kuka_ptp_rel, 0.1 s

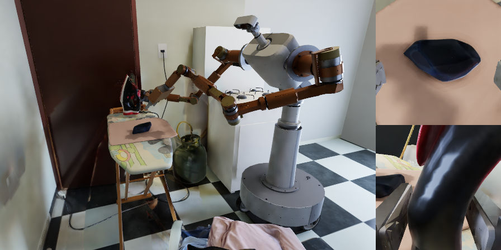R joints 163 -56 -52 -54 97 88 -99, 632 -482 127, 54 84 -1, 82 -52 24, 29. L joints -29 101 -31 -58 -32 71 -34, 608 -173 163, 49 -46 -74, -68 -73 1, 68. Camera 849 1082 507, -32 -88 -34, -94 35 0

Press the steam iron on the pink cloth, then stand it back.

R: PTP_REL {A1 -0.01, A2 -0.08, A3 -0.14, A4 1.24, A5 0.07, A6 0.03, A7 -1.52}
R: GRIP(0.0)
L: GRIP(67.4)
